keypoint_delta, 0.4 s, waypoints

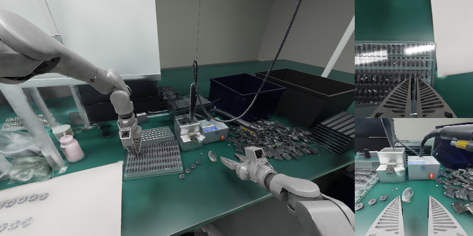R 253 549 482, -22 50 84, 97 0 26, 66. L -224 566 534, -1 100 5, -99 0 -15, 11. Base. Camera 640, 0 55 84, 100 0 0

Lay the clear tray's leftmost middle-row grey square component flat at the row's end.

R500499500496500498504500500 L500507503496500499505500501 B500500500
